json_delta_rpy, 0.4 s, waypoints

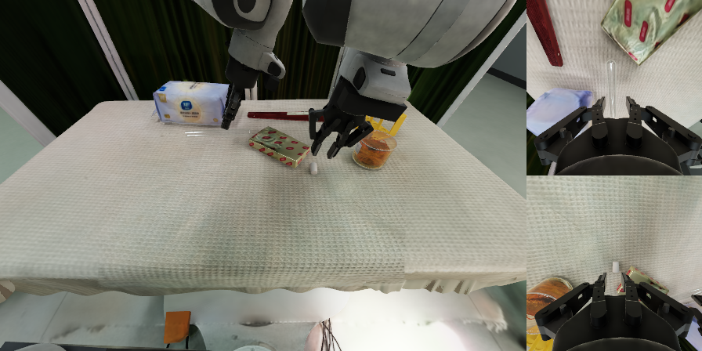R 422 -150 63, 1 18 -98, 4 98 18, 30. L 544 98 63, -6 41 -91, -99 -11 1, 42. Camera 76 -23 337, 68 3 -73, 5 -100 0

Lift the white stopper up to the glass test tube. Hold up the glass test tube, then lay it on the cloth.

{"right": {"position": {"x": 1.2, "y": 4.4, "z": -4.5}, "rotation": {"roll": 0.4, "pitch": 0.1, "yaw": -0.7}}, "left": {"position": {"x": 2.7, "y": 0.9, "z": -3.9}, "rotation": {"roll": 0.8, "pitch": -0.5, "yaw": -0.1}}}
